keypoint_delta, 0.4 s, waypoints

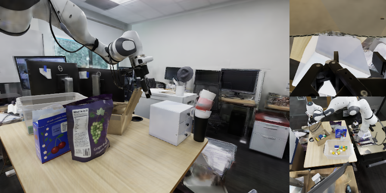R 31 156 762, 34 94 -5, 13 1 99, 63. Camera 351, 1 21 98, 100 -4 0

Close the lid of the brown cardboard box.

R455486508468509510469508500
